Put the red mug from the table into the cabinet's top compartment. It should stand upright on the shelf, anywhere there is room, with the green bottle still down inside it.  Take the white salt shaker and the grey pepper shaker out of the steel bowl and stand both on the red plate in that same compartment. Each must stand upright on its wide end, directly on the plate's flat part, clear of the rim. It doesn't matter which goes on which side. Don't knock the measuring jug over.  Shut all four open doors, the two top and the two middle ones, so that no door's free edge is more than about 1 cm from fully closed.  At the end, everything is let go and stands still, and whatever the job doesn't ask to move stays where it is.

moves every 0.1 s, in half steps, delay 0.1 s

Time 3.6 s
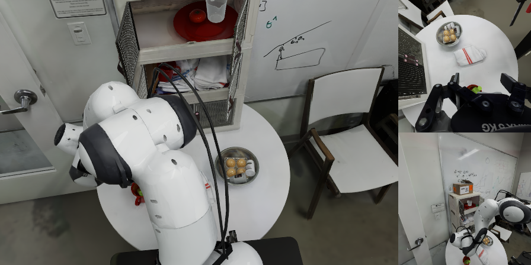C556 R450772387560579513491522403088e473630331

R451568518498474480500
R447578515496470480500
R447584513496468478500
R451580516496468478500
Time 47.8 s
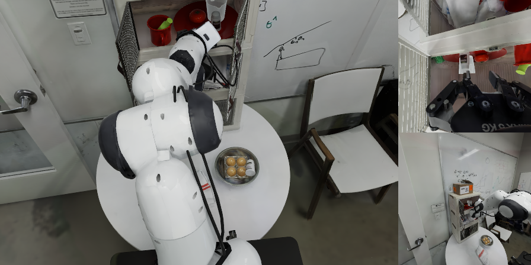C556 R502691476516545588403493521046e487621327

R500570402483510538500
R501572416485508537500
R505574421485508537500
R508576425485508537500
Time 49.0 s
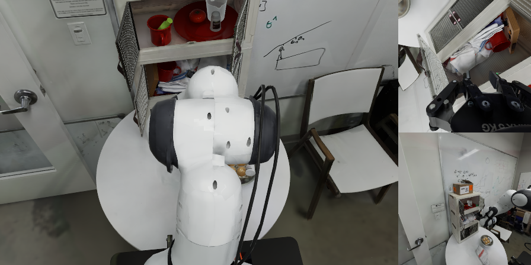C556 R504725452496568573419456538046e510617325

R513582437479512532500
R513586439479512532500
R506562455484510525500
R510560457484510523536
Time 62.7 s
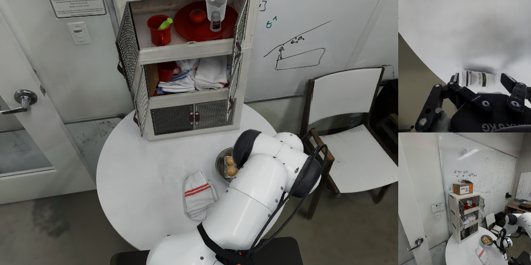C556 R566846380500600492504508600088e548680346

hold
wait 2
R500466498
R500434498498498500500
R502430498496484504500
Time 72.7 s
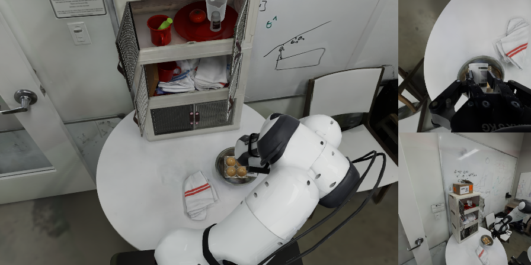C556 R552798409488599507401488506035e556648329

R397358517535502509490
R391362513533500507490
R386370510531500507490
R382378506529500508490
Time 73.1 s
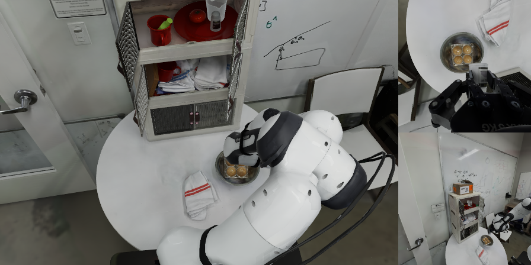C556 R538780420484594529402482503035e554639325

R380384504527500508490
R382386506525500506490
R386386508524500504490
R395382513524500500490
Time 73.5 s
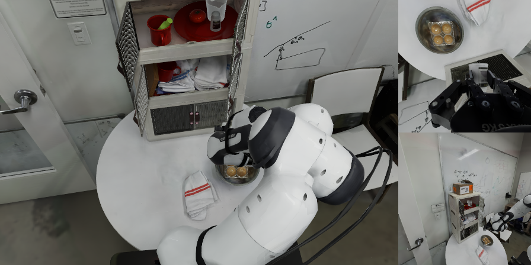C556 R521764428479586546403476500035e548632324

R399378519524502498490
R412372524524502494490
R422368527523502490490
R438366529523504486490
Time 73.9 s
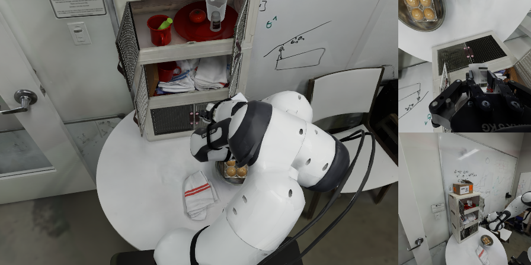C556 R507746438478576561403475496035e538626324

R452366530523506484490
R465362535521506482490
R473360538521506482490
R482358546522508480490
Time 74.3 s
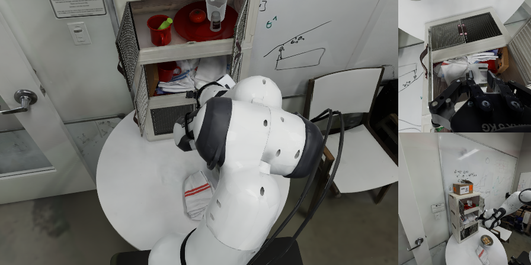C556 R500726448485567572402482496035e523618323

R484358550522508480490
R482360552522506478490
R478362554522504478490
R481364556522504478490
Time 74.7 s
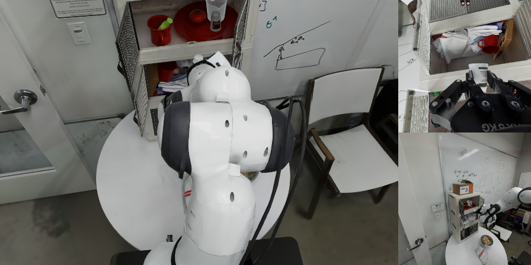C556 R498704459495557582400491500035e510614320

R481366560522502480490
R485410537515500485490
R493452517505498490490
R502488498499498492490
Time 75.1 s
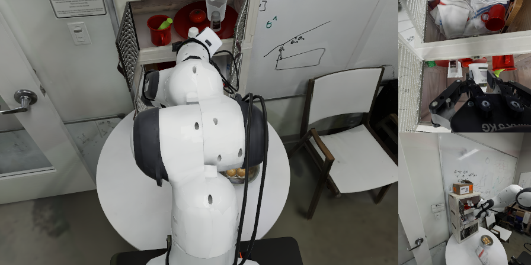C556 R495687468500547588400498501034e502613319

R507504491496498494490
R505508490496498496490
R499508488496498496490
R497508488
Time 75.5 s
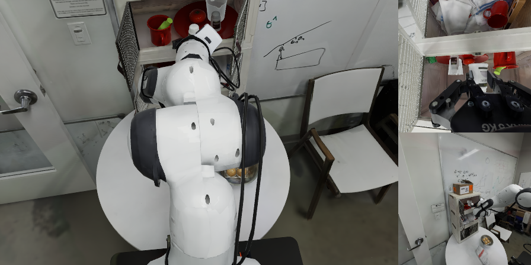C556 R496686468501547588400500501034e502613319

R497508488
R497506488
R499504490
R501502492
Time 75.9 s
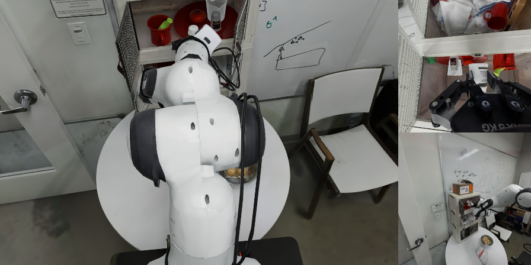C556 R495687468501548588400500501034e501613319

R501498492
R501496494
R499496494
R500496496
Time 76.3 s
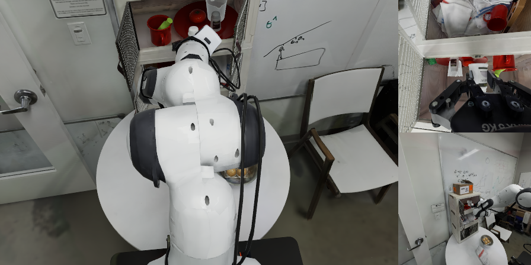C556 R495687467501549587400500501034e501612318

hold
hold
hold
hold
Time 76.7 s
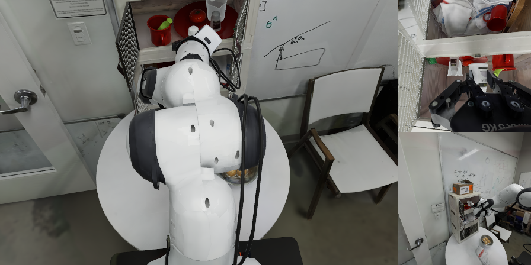C556 R496687466501549587400500501034e502612318

hold
R505504532
R509508561504500502490
R511510581
R513514605508500501490
R516518619508500501490
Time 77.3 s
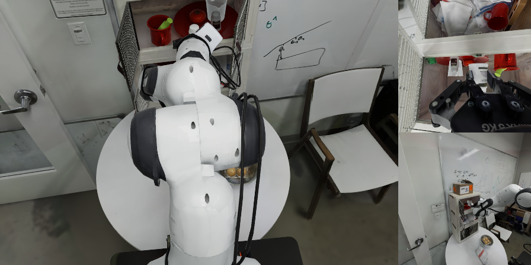C556 R496688471501549587400500501034e502615322

R516518619510500501490
R518518623510500501490
R519518627510500503490
R516516619510500503490
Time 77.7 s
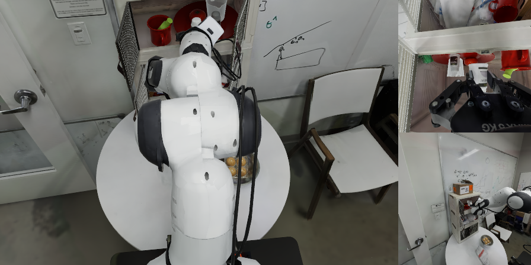C556 R498690484501547588400500501034e502622331

R518522621510500503490
R518528619508500503490
R518538615508500503490
R517540605508500503490
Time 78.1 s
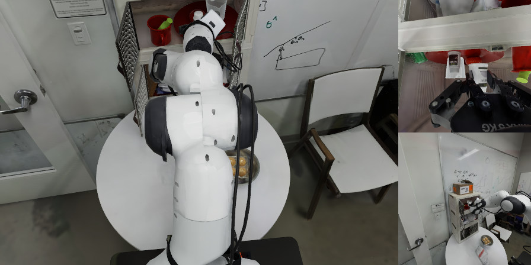C556 R499693497501545589400500501034e503631340

R518538589508500503490
R517534577506500503490
R516530567506502503490
R513524557506502503490
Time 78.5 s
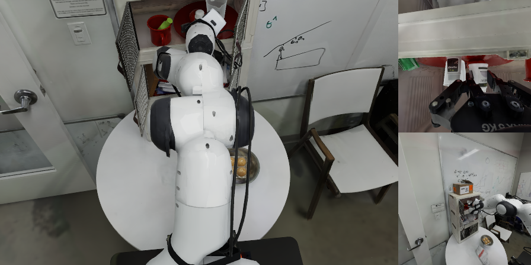C556 R500699505500545589400500500034e503640346

R512516545506502503490
R511516535
R510518529
R510518525
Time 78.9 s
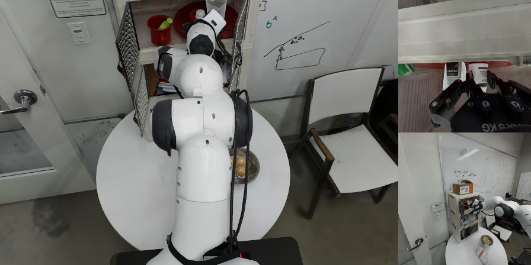C556 R501701508500544590400500501034e503644349

R510522521
R510524519
R510522519
R510516519
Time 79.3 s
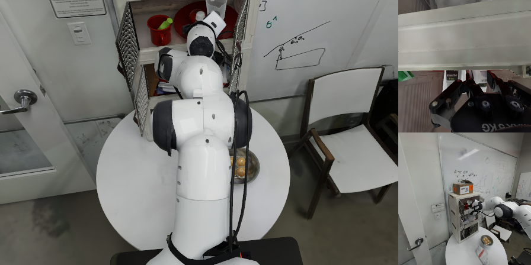C556 R501704508500545589400500500034e503646350

R510508519506500503490
R510504519506500503490
R512502519506502503490
R511502515506502503514
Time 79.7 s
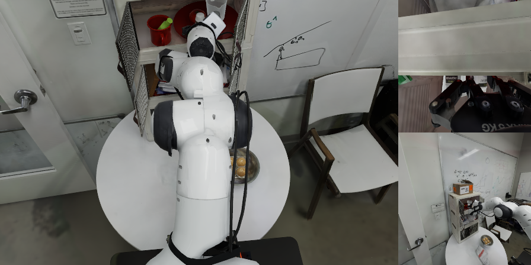C556 R502704509500544590400500500034e504648350

R507502511504502504511
R501502508502500502511
R498500504
R496496500
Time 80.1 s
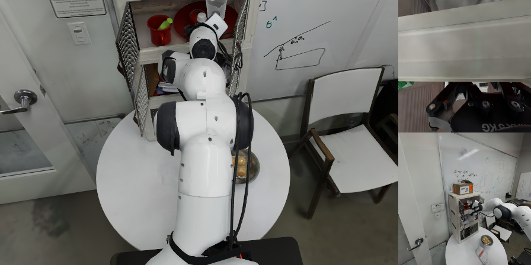C556 R502705511500543590400499501046e505650351

R498496498
R498498496
R500500496
R500502496
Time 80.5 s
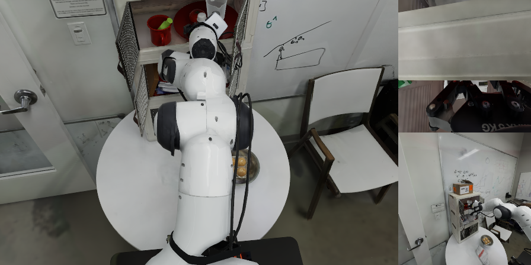C556 R502705511500542591400499501046e505650352

R500502496
R500502496
R500502496
R500502496
R500502496
R500502496
R500502496
R500502496
R500502496
R500502496
R500500496
R500498496
R500498496
hold
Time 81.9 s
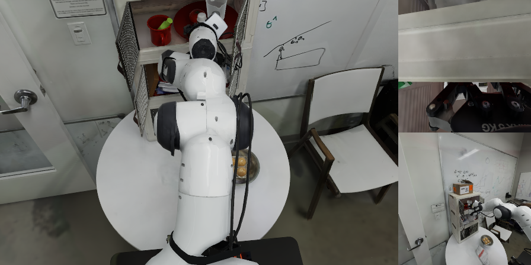C556 R502705511500543590400499501046e505649351

R500482478
R500466458
R499452438
R499444422
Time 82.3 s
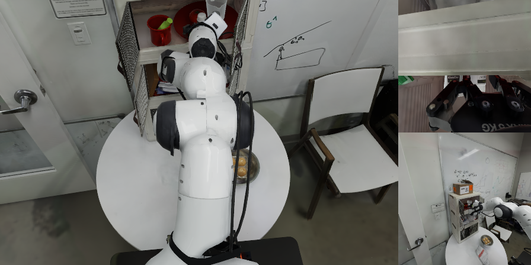C556 R501701507500543590400500500046e505643348

R494448408
R491454398
R488460401
R485462399
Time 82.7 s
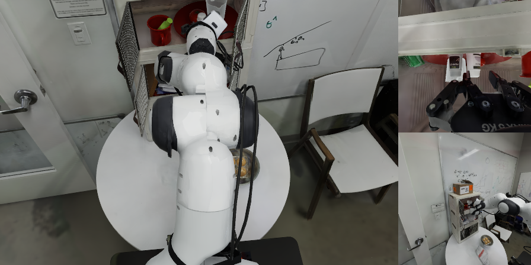C556 R500693495500543590400501500046e504631340

R485462399
R486464405
R490472425
R491474437502504506500
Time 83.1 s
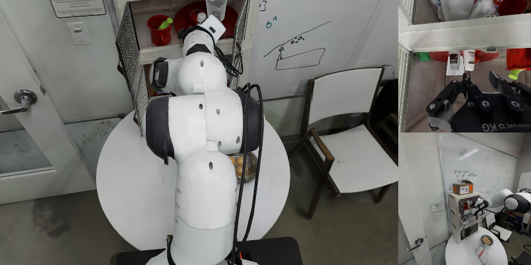C556 R498689484500544590400501499046e504623332

R489476447502504506500
R490478455502504506500
R489480463504502504500
R490480471504502504500
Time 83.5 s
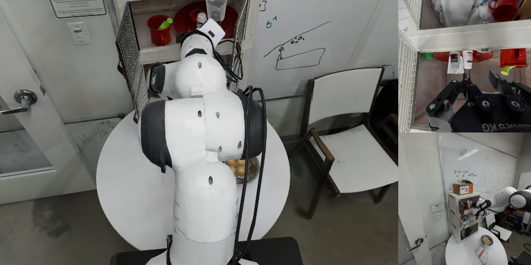C556 R498687477500544590400501500046e504617326

R490482477504502504500
R490482481504502504500
R491482485504502504500
R491482485504504506500
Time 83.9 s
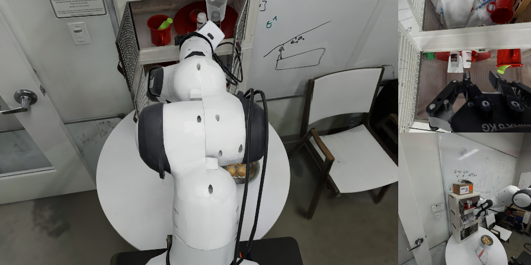C556 R497685472500544590400501499046e503615322

R491482489504504506500
R491484493504502506500
R494486499504502504500
R494488502504502504500
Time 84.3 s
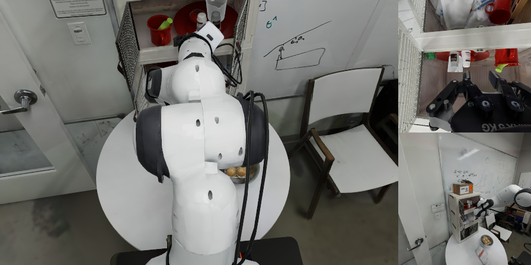C556 R497685470500545589400500500046e503614321

R497490506506502503500
R497490508506502503500
R495490508506502503500
R497494508
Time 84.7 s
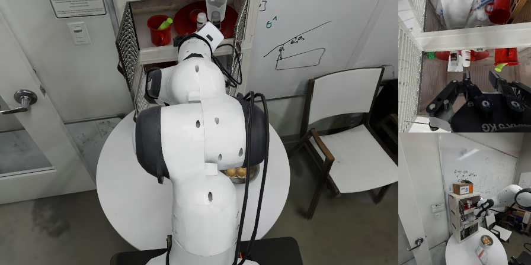C556 R496684470500544590400500500046e503613320

R497496508
R501500508
R501502508
R503504508
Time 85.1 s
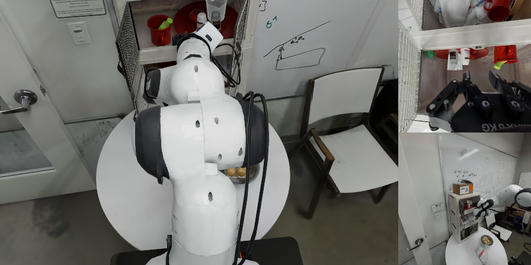C556 R496683470500542591400499501046e503614320

R503502508
R503500508
R501498508
R501496508
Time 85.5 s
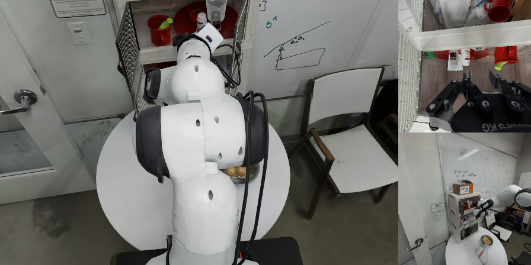C556 R496684471500542591400499501046e503614321

R499496506
hold
hold
hold
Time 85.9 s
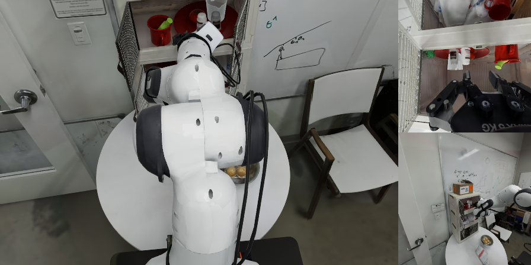C556 R496683471500542591400498501046e503614321

hold
hold
R493512485487504511460
R487522469476508522460
R480526456467512533460
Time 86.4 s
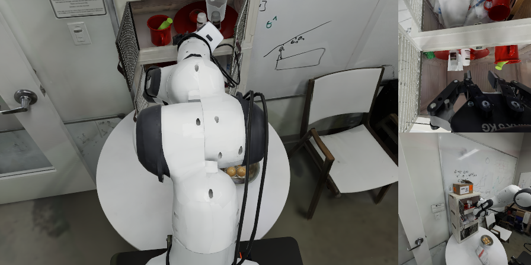C556 R496686470500547588400493504027e503613320

R475520444463514537469
R473518436463514539479
R472520430461516539489
R483528423461516539500
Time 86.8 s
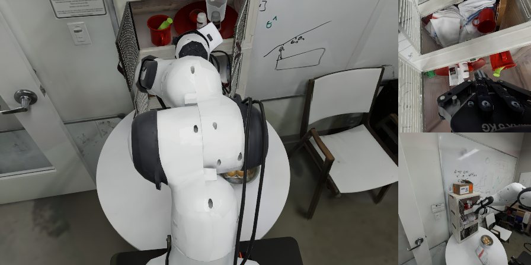C556 R492689466495560580403477511000e502611316

R495536416459516540500
R517544410461516539500
R534550407461516539500
R532538423470512527500
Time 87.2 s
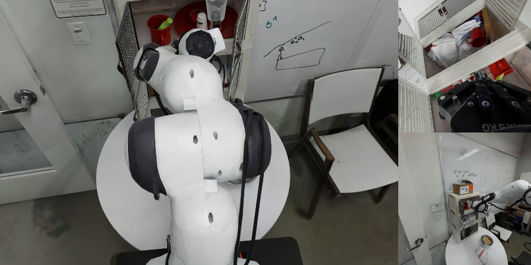C556 R493697457487574566413460527000e503609311

R542538424476508522500
R546542424476506520500
R553548419476506522500
R542534432481504516500
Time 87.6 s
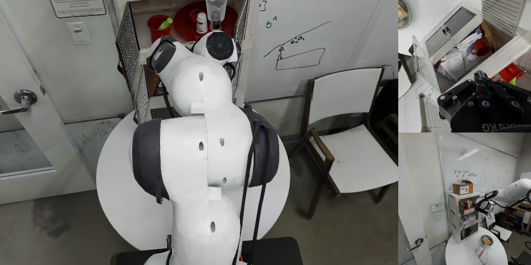C556 R499702451481578559418454535000e505608309

R547534434483504515500
R550536430481504516500
R560542425479504518500
R553534433483502513500
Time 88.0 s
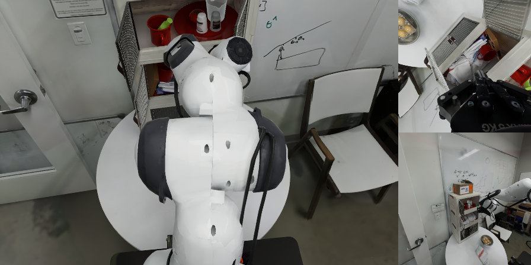C556 R508709444476582552424450543000e508607308

R556534431483504515500
R554536429481504518500
R560542425480504520500
R551534436483504515500
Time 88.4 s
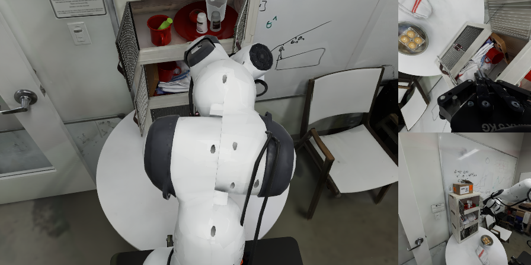C556 R515714438471583547429448548000e510607308

R557538443483506515500
R560542449483510517500
R566550452482512520500
R569542488483520517500
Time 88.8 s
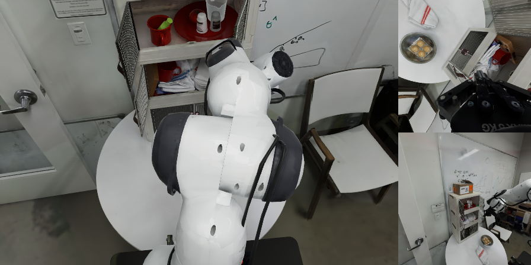C556 R526720432466584542437447556000e514608309

R566532525487526513500
R550518544491526511500
R540512565493528509500
R540508575495532506500
